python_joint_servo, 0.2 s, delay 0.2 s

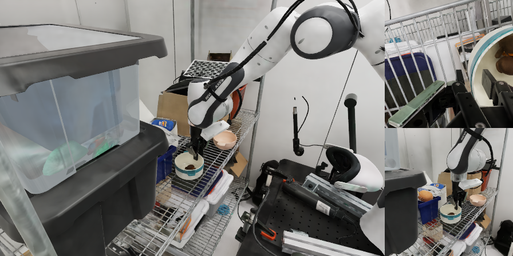R joints -1 47 -4 -99 4 146 0, 656 -56 53, 0 0 -100, 15 99 0, 30. Camera 219 621 650, 50 -72 -49, -82 -57 0
arm.servo_j([-0.021, 0.813, -0.072, -1.729, 0.075, 2.548, 0.008])
arm.gripper.move(0.030)

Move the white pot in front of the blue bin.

arm.servo_j([-0.021, 0.813, -0.072, -1.729, 0.078, 2.548, 0.008])
arm.gripper.move(0.000)
